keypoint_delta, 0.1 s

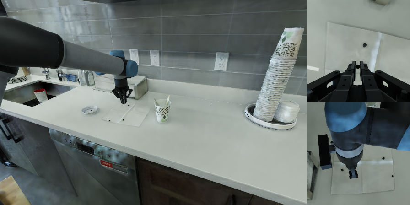R -202 432 843, 0 100 0, 99 0 -14, 8. Camera 488, -2 47 88, 100 3 0

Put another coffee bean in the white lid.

R482500501508500499492500501
